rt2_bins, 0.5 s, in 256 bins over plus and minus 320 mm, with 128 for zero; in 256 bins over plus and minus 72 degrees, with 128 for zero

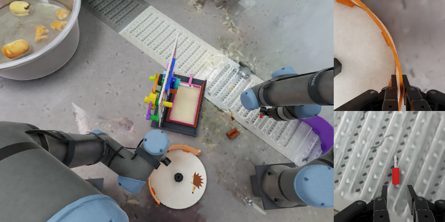R 316 -454 72, 24 -10 -97, -37 -93 0, 28. L 160 85 87, 0 0 -100, 75 66 0, 9. Camera 43 84 973, 34 -6 -94, -8 -100 3

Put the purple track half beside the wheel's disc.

0 128 128 128 128 128 128 172 128 128 130 128 128 128 188
